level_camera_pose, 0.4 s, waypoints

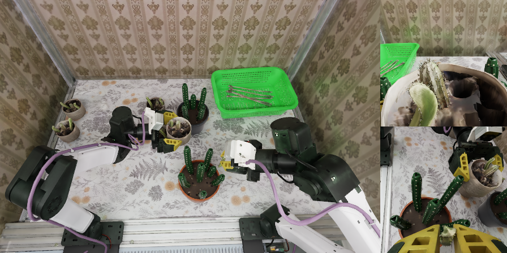R 103 530 232, -78 56 28, 13 -28 95, 10. L -32 622 377, 100 5 8, 8 0 -100, 83. Camera 840, 1 84 54, 100 -2 0
R526632308422556528513472595010 L492655344600505508508500400083

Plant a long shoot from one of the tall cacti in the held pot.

R500623335431563536520469593006 L492655344600505508508500400072
